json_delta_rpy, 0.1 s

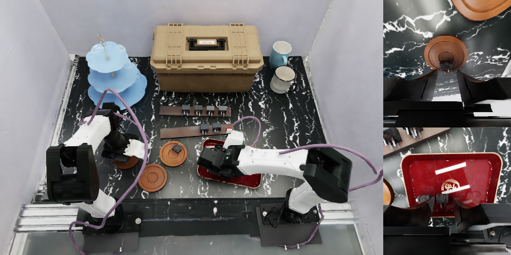R 179 -95 35, 56 -17 -81, -28 -96 1, 51. L 254 306 39, -4 -15 -99, -94 34 -1, 54. Camera -164 50 946, 49 -3 -87, -5 -100 0

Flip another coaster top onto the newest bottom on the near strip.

{"right": {"position": {"x": -0.1, "y": -0.1, "z": -1.2}, "rotation": {"roll": -0.1, "pitch": 0.1, "yaw": -0.2}, "grip": 0.57}, "left": {"position": {"x": -0.1, "y": -0.2, "z": -1.0}, "grip": 0.60}}
